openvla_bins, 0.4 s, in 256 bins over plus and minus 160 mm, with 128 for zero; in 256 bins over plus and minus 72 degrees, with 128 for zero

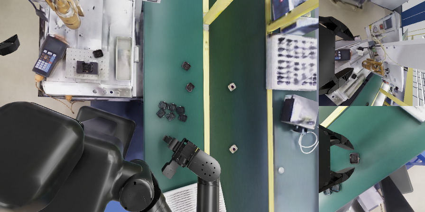R 63 190 842, -18 1 98, -80 -58 -14, 65. L -510 -262 531, 29 -72 63, 87 48 14, 94. Camera 850, 18 -1 -98

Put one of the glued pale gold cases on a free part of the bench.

124 129 141 128 128 129 176 128 128 128 128 128 128 255
